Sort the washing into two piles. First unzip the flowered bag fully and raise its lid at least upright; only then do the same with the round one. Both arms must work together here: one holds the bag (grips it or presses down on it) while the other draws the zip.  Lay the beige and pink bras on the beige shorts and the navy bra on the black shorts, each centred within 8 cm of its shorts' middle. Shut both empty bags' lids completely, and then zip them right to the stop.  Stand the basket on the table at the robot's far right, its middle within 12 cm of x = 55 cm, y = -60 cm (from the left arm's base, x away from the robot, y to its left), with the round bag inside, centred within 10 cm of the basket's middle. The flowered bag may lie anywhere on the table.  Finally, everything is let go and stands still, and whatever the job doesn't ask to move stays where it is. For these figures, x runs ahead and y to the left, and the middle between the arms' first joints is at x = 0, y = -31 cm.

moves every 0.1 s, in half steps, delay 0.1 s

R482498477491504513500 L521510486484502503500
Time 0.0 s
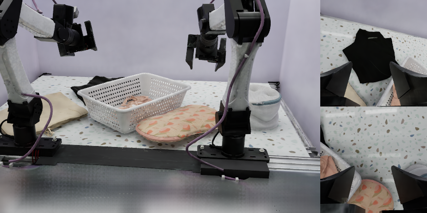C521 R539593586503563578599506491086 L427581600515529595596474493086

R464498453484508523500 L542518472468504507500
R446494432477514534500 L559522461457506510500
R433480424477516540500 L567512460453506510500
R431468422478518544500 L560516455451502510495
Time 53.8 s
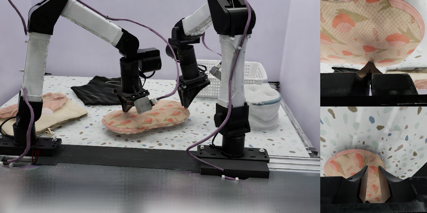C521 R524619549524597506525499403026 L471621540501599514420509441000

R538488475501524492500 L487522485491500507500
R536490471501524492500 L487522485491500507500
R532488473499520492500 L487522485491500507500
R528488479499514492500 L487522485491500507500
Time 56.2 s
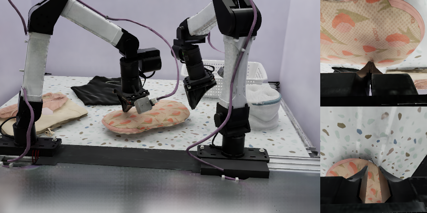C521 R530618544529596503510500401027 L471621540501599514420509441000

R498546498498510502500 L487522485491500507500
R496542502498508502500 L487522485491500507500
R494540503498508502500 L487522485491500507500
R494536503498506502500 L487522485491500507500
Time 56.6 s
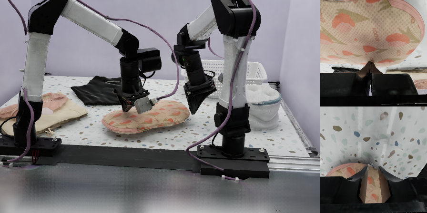C521 R530623544529596502506500400027 L471621540501599514420509441000

R494530503498506502500 L487522485491500507500
R492530503496504502495 L487522485491500507500
R490528503496504500495 L487522485491500507500
R488528503 L487522485491500507500
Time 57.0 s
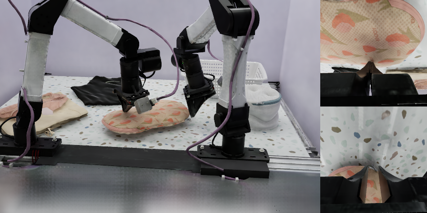C521 R530625545529596503504502400024 L471621540501599514420509441000

R490524501 L487522485491500507500
R494518501 L487522485491500507500
R494514499 L487522485491500507500
R494512497 L487522485491500507500
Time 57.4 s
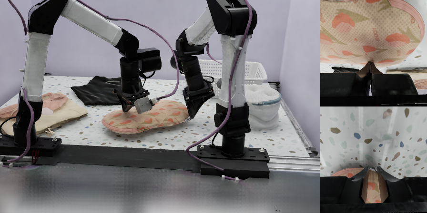C521 R530627545529596502503501400022 L471621540501599514420509441000

R494512497 L487522485491500507500
R496512496 L487522485491500507500
R494512497 L487522485491500507500
R494508499 L487522485491500507500
R494504499 L487522485491500507500
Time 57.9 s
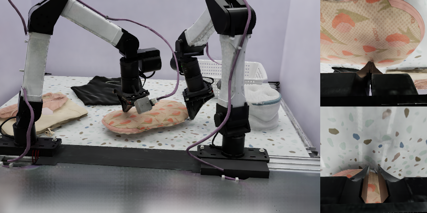C521 R530628545530595500502500400022 L471621540501599514420509441000

R494502499 L487522485491500507500
R496502498 L487522485491500507500
R496502498 L487522485491500507500
L487522485491500507500
L486522483491500507500
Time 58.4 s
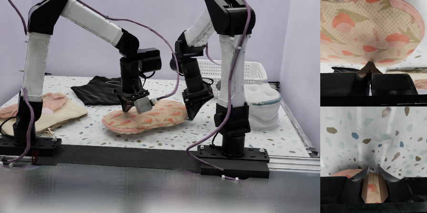C521 R529629545529596500502499400022 L471621540501599514420509441000

L487522485491500507500
L487522485491500507500
L487522485491500507500
R502498500500498500477 L487522485491500507500
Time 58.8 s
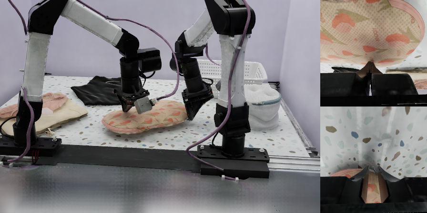C521 R529629545529596500502499400022 L471621540501599514420509441000

R502498502500498500477 L486522483489500507500
R502498502500498500486 L486522483489500507500
R502498502500500500487 L486522483489500507500
R502498502500500500487 L486522483489500507500
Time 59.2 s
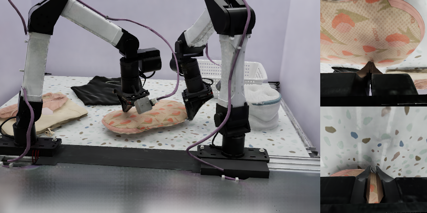C521 R529629544529596500502499400013 L471621541501599514420509441000

L486522483489500507500
L486522483489500507500
L486522483489500507500
L486522483489500507500
L486522483489500507500
L486522483489500507500
L486522483489500507500
L486522483489500507500
L488522483489500507500
L486522483489500507500
L486522483489500507500
L486522483489500507500
L486522483489500507500
L486522483489500507500
R505498510500492500507 L486522483489500507500
R510498517500486500500 L486522483489500507500
R514498527500478500500 L486522483489500507500
R515498531500474500500 L486522483489500507500
R515498535500472498500 L486522483489500507500
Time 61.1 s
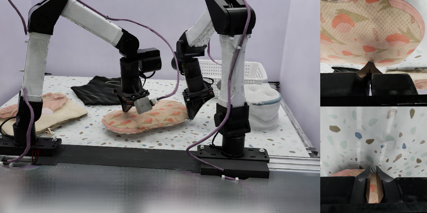C521 R530629547527596502508499400014 L471621541501599514420509441000

R513498535500470496500 L486522483489500507500
R509496533502472496500 L486522483489500507500
R507496532502476496500 L486522483489500507500
R505496530502480498500 L488522483489500507500
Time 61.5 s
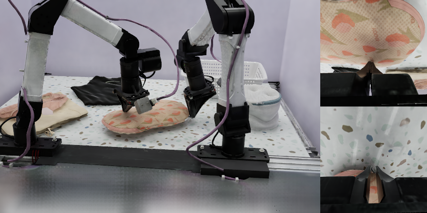C521 R531629551527596504521499402014 L471621541501599514420509441000

R505496530502484498500 L486522483489500507500
R503496532504486498500 L486522483489500507500
R501496532504486498500 L486522483489500507500
R500496528504490498500 L486522483489500507500
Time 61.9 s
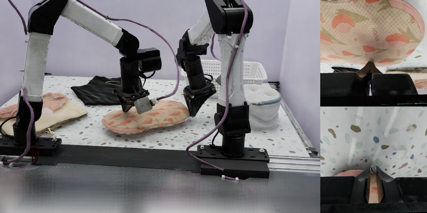C521 R531629553526596506529498404014 L471621541501599514420509441000

R502496522504492498500 L486522483489500507500
R501496516 L486522483489500507500
R501496514 L486522483489500507500
R501496514 L486522483489500507500
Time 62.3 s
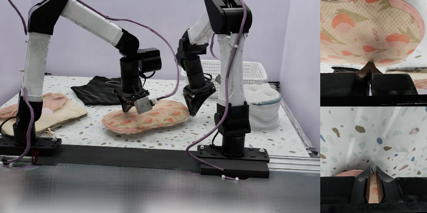C521 R531629555527596507533497406014 L471621541501599514420509441000

R501496514 L486522483489500507500
R501496514 L486522483489500507500
R501496512 L488522483489500507500
R501498510 L488522483489500507500
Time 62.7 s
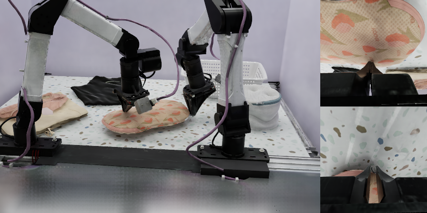C521 R531629555527596507534497406014 L471621541501599514420509441000

R501498510 L486522483489500507500
R501498508 L488522483489500507500
R501498508 L488522483489500507500
R501498506 L488522483489500507500
R501498506 L486522483489500507500
R501498506 L488522483489500507500
R500498504 L488522483488500505500
L488524481489500507500
